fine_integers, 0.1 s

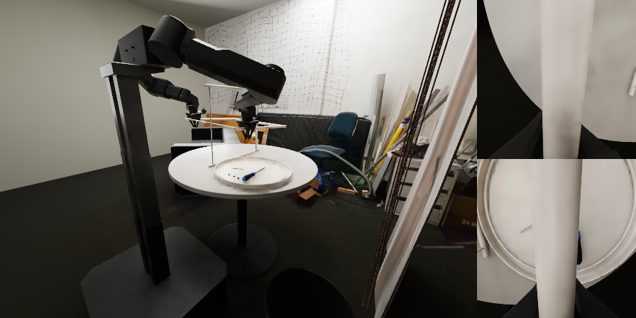R 381 -238 213, 9 3 -100, 1 -100 -3, 20. L 376 236 231, 7 3 -100, 2 -100 -2, 23. Camera -384 -854 409, 71 63 -31, 67 -75 0
38050,-23789,21311,-31123,-73,-1434,1973,37629,23620,23071,-31140,-301,-1078,2337

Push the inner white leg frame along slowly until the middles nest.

36310,-24438,17876,-31317,201,-541,1941,36000,24101,21577,-30764,-252,-357,2414
